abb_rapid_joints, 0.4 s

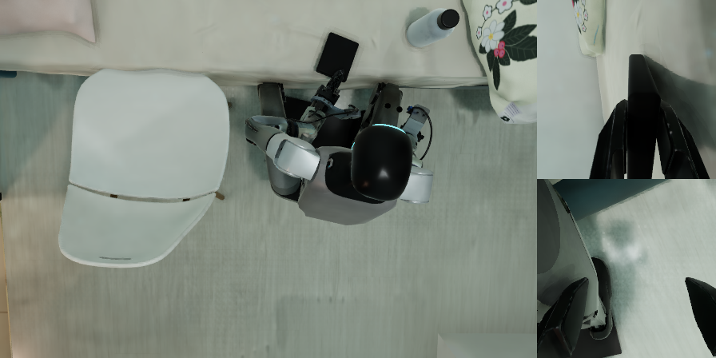R joints -27 -10 -15 77 6 -11 4, 145 -217 270, 43 -11 -90, -22 -98 2, 78. L joints -32 35 -80 -7 31 55 37, 236 53 485, 91 -31 -27, -25 8 -96, 18. Camera 95 219 1898, -14 -3 -99, 22 -97 -1
T_ROB_R: MoveAbsJ [-27.2,-10.1,-15.3,77.5,5.6,-10.9,4.5], vmax, fine, tool0;
T_ROB_R: g_MoveTo 78.0;
T_ROB_L: MoveAbsJ [-32.2,35.2,-80.1,-7.3,31.1,55.3,36.6], vmax, fine, tool0;
T_ROB_L: g_MoveTo 18.4;

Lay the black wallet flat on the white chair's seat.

T_ROB_L: MoveAbsJ [-33.1,37.9,-81.4,-15.3,34.4,60.7,34.6], vmax, fine, tool0;
T_ROB_L: g_MoveTo 0.0;
